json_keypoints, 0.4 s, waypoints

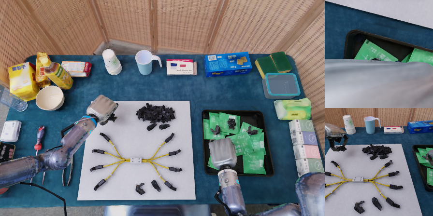R 335 -248 60, 0 0 -100, 97 24 0, 53, tips -26 84 126, -38 130 140, -48 81 99, -53 75 77, -67 75 62. L 491 203 57, -1 0 -100, 88 -48 -1, 34, tips -1 88 123, 16 119 147, 21 86 90, 34 80 75, 51 84 68. Camera 222 -29 840, 37 1 -93, 1 -100 0
{"right": {"points": [334.3, -247.9, 180.0, 299.3, -256.8, 59.9, 370.1, -239.0, 60.1], "thumb": [-26.0, 83.8, 126.2], "index": [-38.5, 130.0, 140.0], "middle": [-48.0, 80.8, 98.7], "ring": [-53.2, 75.3, 77.3], "little": [-67.2, 75.3, 62.1]}, "left": {"points": [491.7, 203.0, 177.3, 514.9, 189.8, 57.2, 467.1, 216.0, 57.5], "thumb": [-0.8, 88.1, 122.9], "index": [15.8, 119.2, 146.6], "middle": [21.0, 85.7, 90.0], "ring": [34.0, 79.6, 75.2], "little": [50.9, 83.6, 68.4]}}

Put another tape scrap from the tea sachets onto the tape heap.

{"right": {"points": [327.5, -262.8, 176.6, 289.5, -271.9, 56.5, 366.0, -253.8, 56.6], "index": [-38.5, 129.9, 140.0]}, "left": {"points": [491.7, 203.0, 177.2, 510.6, 192.2, 57.1, 471.3, 213.7, 57.3], "thumb": [-0.8, 88.0, 123.0]}}
